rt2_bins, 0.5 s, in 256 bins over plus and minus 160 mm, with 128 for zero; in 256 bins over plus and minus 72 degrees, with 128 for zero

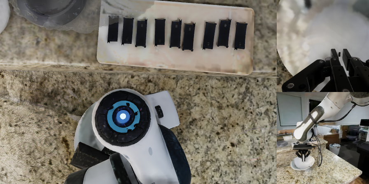R 563 250 32, -3 1 -100, 40 92 0, 16. Camera 554 222 803, 12 1 -99, 3 -100 -1

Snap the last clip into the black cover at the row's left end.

0 128 128 127 128 128 128 210
